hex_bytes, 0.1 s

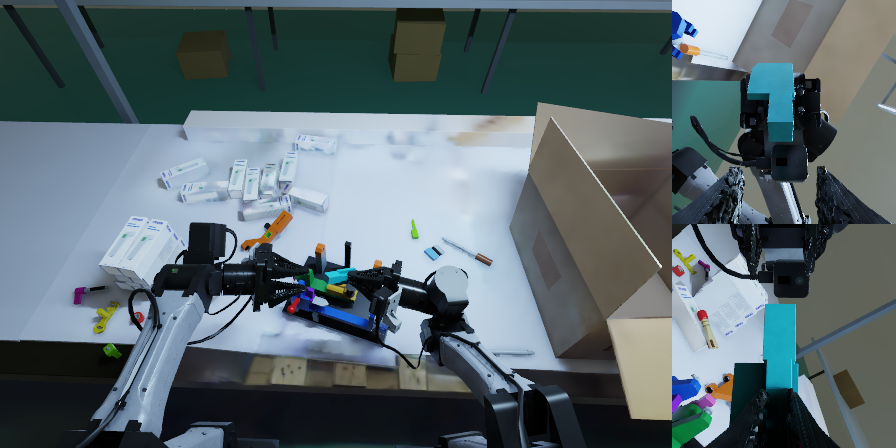R 29 613 350, -96 -2 29, 17 -85 49, 11. L -70 579 327, 95 27 15, 17 -86 48, 38. Camera 872, -1 78 62, 100 1 0

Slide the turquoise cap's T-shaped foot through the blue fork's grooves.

8008008008027F780DFFF80080080080080080095D
